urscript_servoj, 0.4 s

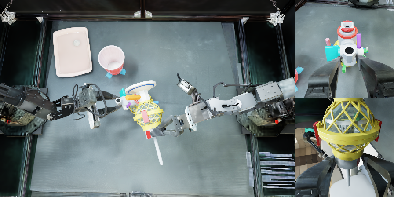R joints 15 -21 40 94 -2 -10, -120 -44 278, -23 91 -34, 18 -30 -94, 44. L joints -15 -7 62 -46 -40 26, 3 85 129, 22 -90 -36, -97 -25 3, 20. Camera -207 -15 934, 27 -1 -96, 0 -100 1
servoj([0.2630, -0.3634, 0.6933, 1.6464, -0.0387, -0.1684]) # right
rq_move(66) # right
servoj([-0.2565, -0.1297, 1.0735, -0.7991, -0.6938, 0.4545]) # left
rq_move(168) # left

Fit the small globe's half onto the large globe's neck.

servoj([0.3634, -0.2939, 0.6372, 1.5232, -0.5394, -0.4506]) # right
rq_move(112) # right
rq_move(255) # left
